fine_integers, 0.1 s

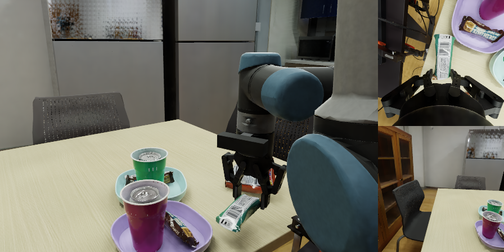R 335 -58 67, 0 0 -100, 97 25 0, 49. Camera 17 401 389, 72 -63 -28, -66 -75 0
33534,-5773,6742,-19163,-24870,29,4927

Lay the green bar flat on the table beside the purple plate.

33575,-5660,6620,-19138,-24911,32,943
